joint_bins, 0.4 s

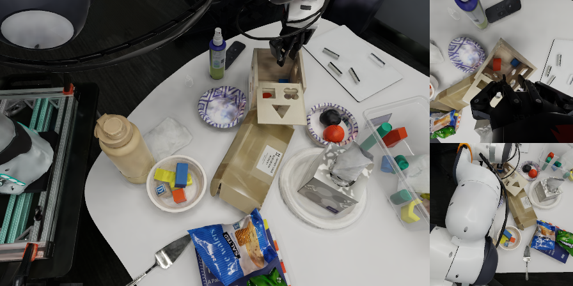R joints -2 46 26 -77 -22 120 87, 713 205 172, 3 0 -100, 86 50 2, 38. Camera 479 -322 739, 3 45 -89, 100 -7 0

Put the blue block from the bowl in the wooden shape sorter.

104 104 134 89 147 144 123 140
